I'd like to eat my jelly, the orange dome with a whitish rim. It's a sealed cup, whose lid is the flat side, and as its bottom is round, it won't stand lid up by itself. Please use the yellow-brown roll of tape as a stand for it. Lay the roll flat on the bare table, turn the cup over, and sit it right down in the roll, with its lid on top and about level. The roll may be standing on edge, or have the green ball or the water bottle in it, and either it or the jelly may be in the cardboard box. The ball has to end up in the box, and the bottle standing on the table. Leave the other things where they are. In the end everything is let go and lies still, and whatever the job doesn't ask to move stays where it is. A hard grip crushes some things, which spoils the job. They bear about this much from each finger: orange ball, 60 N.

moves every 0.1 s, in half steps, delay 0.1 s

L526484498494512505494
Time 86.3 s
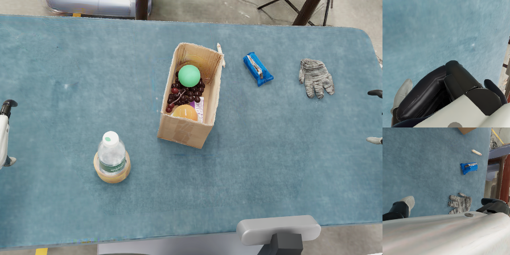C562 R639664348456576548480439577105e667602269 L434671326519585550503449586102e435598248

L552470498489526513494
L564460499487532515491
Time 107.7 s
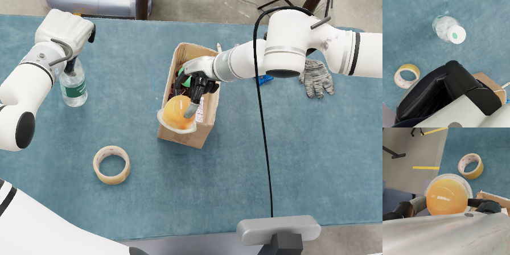C562 R522660343458570442473551581059e597571315 L467648362513598515537481591073e450559275

R483492459472518522490 L536504455515512489508
R485494463470518522490 L536506455515512489510
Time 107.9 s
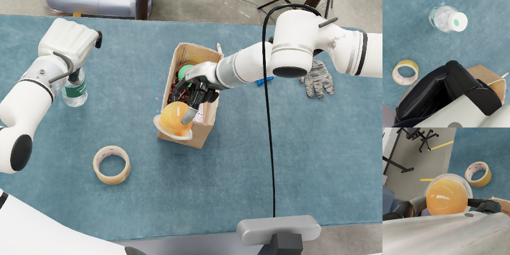C562 R520659337446557438475559576059e601572316 L471647357519596521541473587078e447562273

R487496463470518522490 L534506455513514489508
R487498467470518522490 L534508455513514491509
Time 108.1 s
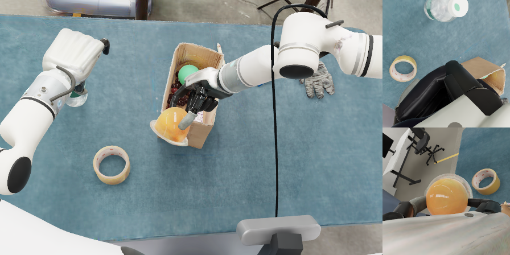C562 R519658334438546436475565572059e604574317 L475648352524594525544466583083e444565271

R489500465470516522490 L536508455515512491507
R490500471468518521490 L538510453513512489508
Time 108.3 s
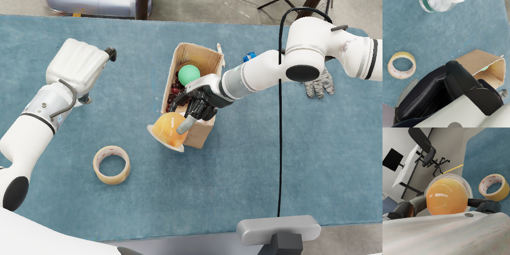C562 R518658331432535436475570566059e608577318 L479649348528592529547461579086e442569270

R492502471468518521490 L536508453513512487506
R492504475468518521490 L534510455515512489507
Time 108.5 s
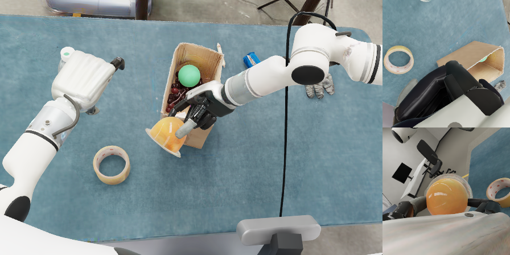C562 R517659328425523438473576560059e612581318 L483649343534589532548455575089e440574268

R494504477468518521490 L534512455515512491506
R495504482468518521490 L536512453513512489506
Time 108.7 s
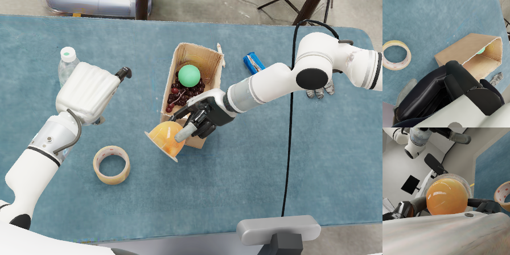C562 R517659326422514440472579555059e615585319 L485650339537586534549451572091e438578267

R497506484468518521490 L536512455513512489505
R497508488468518521490 L534514455515514489505
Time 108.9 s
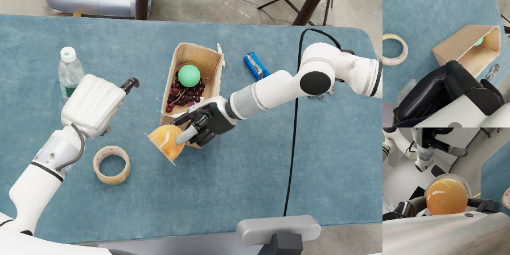C562 R517660324417502444470582548059e618590318 L489651335542583536550445567093e437584265

R499510490466518521490 L536514453515514489500
R500510494466518521490 L536514453513512491500
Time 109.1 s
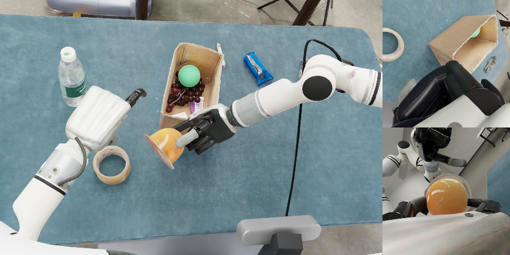C562 R517661322414487450465586538059e623598317 L494653329548579539551439560095e436592263

R502512496466520521490 L538514455513512489500
R504514500466520519490 L536516455515512489500
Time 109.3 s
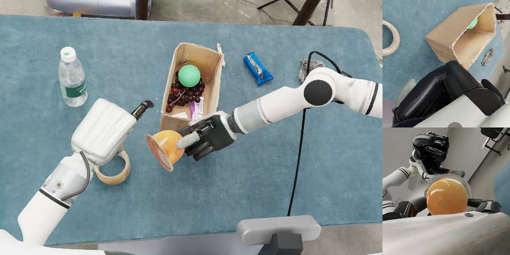C562 R517663321413476458461587531059e626606315 L497654324552575541552434555095e436598262

R506514502466518519490 L538518453515514489500
R507514507466518519490 L536518455513514491500
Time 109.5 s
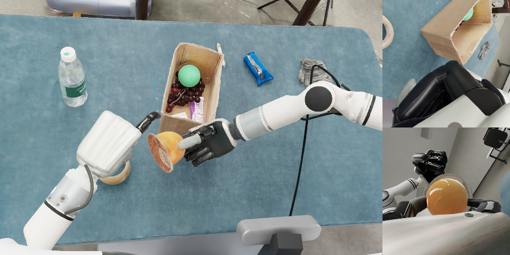C562 R518665321412466466457587523059e628613312 L501656320557571542551429549095e437604260

R507514507470518518490 L531514460511510491500
R505510506479512512490 L522510472509508493500
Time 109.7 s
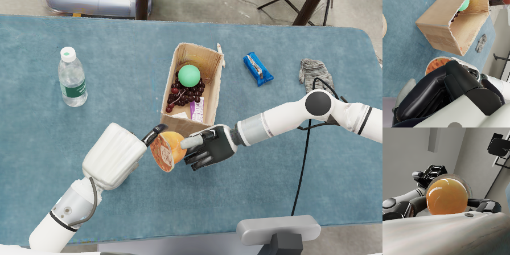C562 R519666322413457476453587517059e630620308 L505657316561567542551426543095e438610259

R505510506479512512490 L519514484506506495500
R507510511477512512490 L519516491506506495500
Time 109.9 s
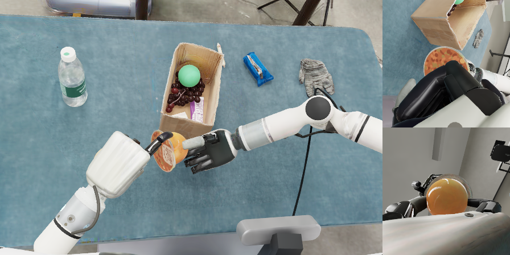C562 R519668322414453482450586512059e630625305 L507658313564564543550423540095e439614258

R507512507477510510490 L519514493506506495500
R502504506487508507490 L510508497504504498500
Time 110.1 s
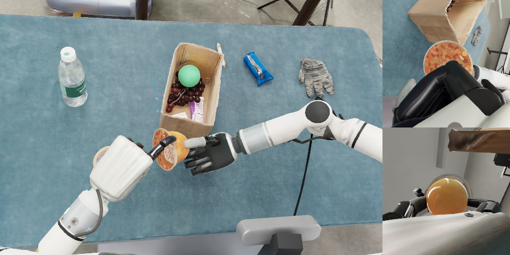C562 R520669323415448489448585508059e630628303 L509660312566562543550421537095e441617259

R502502504489506507490 L510506499504504498500
R503504506487506507490 L510508501
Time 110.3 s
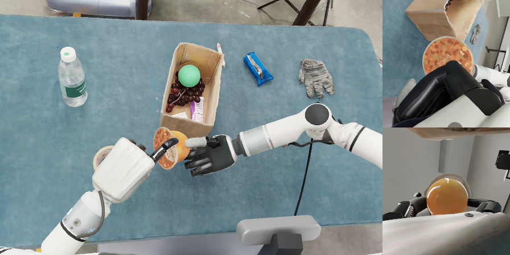C562 R521670323416446493446584506059e629630301 L510661312567561543549421535095e442620259

R505506506485508507490 L512510501504504498500
R505506506487508509490 L510510501504504496500
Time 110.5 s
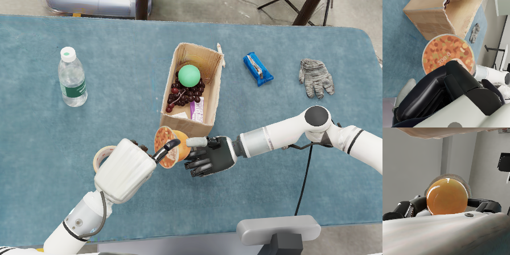C562 R521671324417445498445583503059e629632300 L511662312568560543549420534095e443621259

R503506506487508509490 L512510501504504496500
R502504504490506505490 L508506501
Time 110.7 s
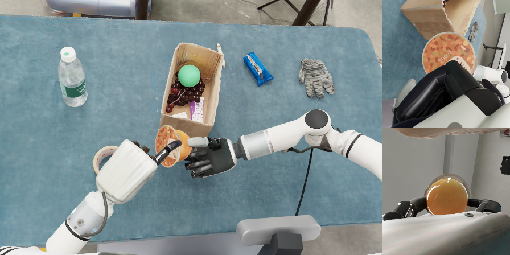C562 R522672324418443501443582502059e629634299 L512662312569559542549419533095e444623259

R500498502496502504490 L504502500
R500496502
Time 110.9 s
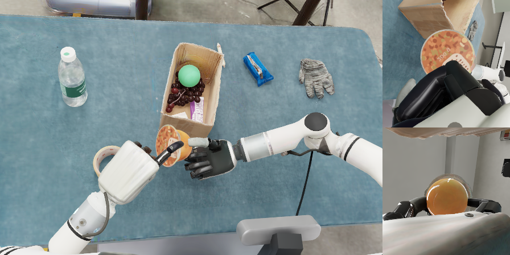C562 R522673325419442505442581500059e628635298 L513663312570558542548418531095e445625260

R498496502
R498494500
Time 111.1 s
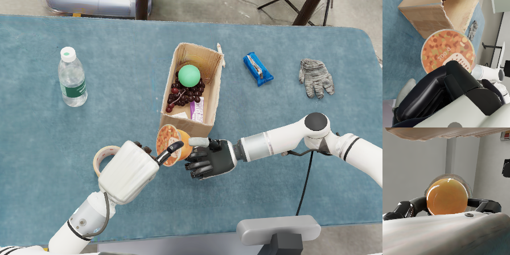C562 R522673325419441505441581500059e628635298 L513663312570558542548418531095e445625260

R498494500
R498496500
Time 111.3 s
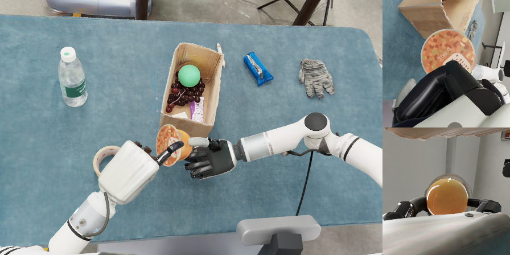C562 R522672325419441505441581500059e628636297 L513663312570558542548418531095e445625260

hold
hold
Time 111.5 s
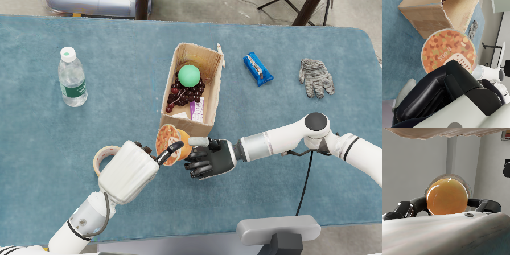C562 R522672325419441505441581500059e628636297 L513663312570558542548418531095e445625260

L501506510502500496500
L504510520505498492500
L506512529503498492500
